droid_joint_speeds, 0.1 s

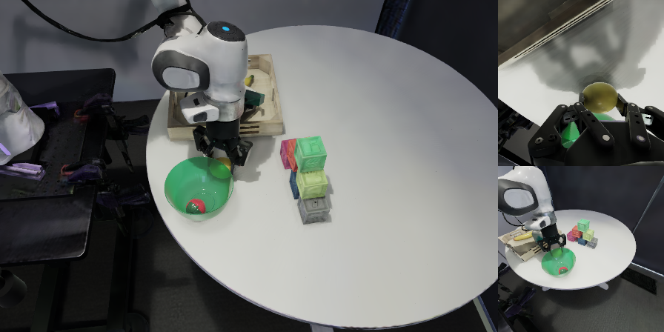R joints 12 33 -19 -130 5 158 111, 497 -110 34, -7 -14 -99, 88 -48 1, 58. Camera 503 -663 783, 6 59 -80, 100 -10 1

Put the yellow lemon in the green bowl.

[-0.15, -0.43, 0.10, -0.13, 0.13, -0.15, -0.20, 0.80]
